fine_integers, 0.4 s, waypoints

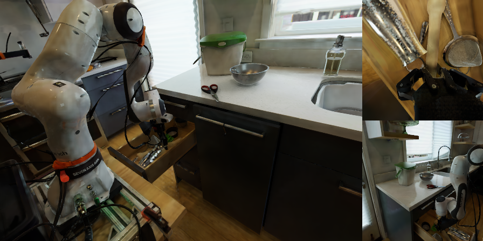R 418 117 -284, -6 -13 -99, 42 90 -14, 36. Camera -81 -571 368, 60 62 -50, 66 -74 -13
41791,11665,-28355,-6730,-30304,2129,3589

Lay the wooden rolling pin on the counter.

41908,12242,-20335,-6735,-30285,2149,28
